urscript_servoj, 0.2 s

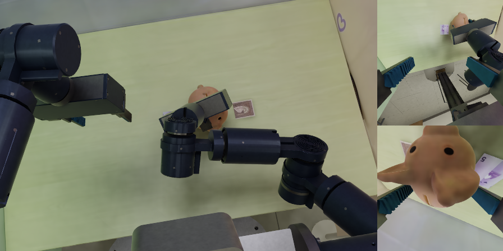R joints 145 -115 14 64 20 -110 62, 429 -104 86, 40 -26 -88, -14 93 -34, 91. L joints 124 -110 -100 -66 154 76 -5, 343 118 360, -4 -25 -97, -14 -96 26, 92. Camera 70 -3 1178, 27 -5 -96, -16 -99 0
servoj([2.5291, -2.0072, 0.2501, 1.1211, 0.3563, -1.9174, 1.0762]) # right
rq_move(2) # right
servoj([2.1629, -1.9234, -1.7385, -1.1452, 2.6802, 1.3184, -0.0897]) # left
rq_move(1) # left

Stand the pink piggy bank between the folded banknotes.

servoj([2.5443, -1.9925, 0.2182, 1.1283, 0.3953, -1.9043, 1.1037]) # right
rq_move(20) # right
servoj([2.1666, -1.9209, -1.7381, -1.1516, 2.6773, 1.3113, -0.0838]) # left
rq_move(0) # left
